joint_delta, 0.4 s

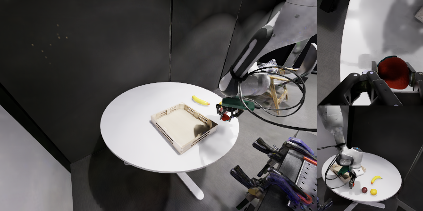R joints 2 36 -14 -131 29 162 23, 477 -141 44, -3 1 -100, 86 50 -2, 42. Camera 280 487 526, 68 -46 -57, -58 -81 -4

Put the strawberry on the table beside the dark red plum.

R459550541530523543466461
